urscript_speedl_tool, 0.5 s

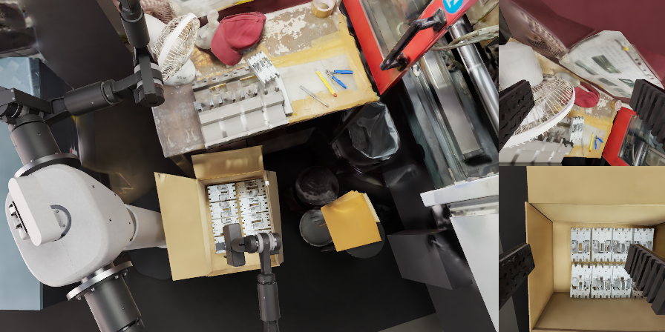R -89 1333 -36, -34 94 -3, -15 -2 99, 79. L -290 873 738, 12 82 56, 60 -51 62, 80. Camera 1342, 0 98 20, 100 0 0

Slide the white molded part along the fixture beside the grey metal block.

speedl(in_tool([0.000, 0.000, 0.000, 0.00, 0.00, 0.00]), a=5) # right
rq_move(3) # right
speedl(in_tool([-0.185, 0.164, -0.094, -0.29, -0.09, 0.42]), a=5) # left
rq_move(0) # left
